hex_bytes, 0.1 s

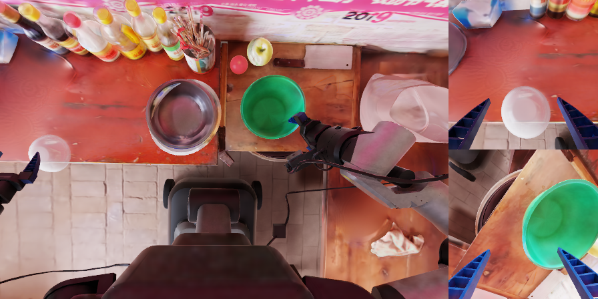R 271 677 2, -11 98 14, -62 -18 76, 102. L -576 696 -65, 1 71 71, 100 -1 -1, 101. Camera 827, 5 100 -6, 100 -5 0

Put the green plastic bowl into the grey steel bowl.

80280483C800800800483800800800800800800000
